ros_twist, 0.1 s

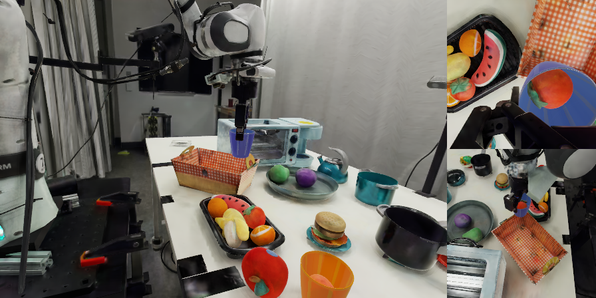R 517 118 204, -1 0 -100, 53 85 -1, 77. Camera 216 -486 349, 36 89 -27, 93 -36 5

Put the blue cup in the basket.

twist: {linear: {x: -0.009, y: 0.125, z: -0.050}, angular: {x: 0.00, y: 0.00, z: 0.00}}
gripper: {position: 0.037}
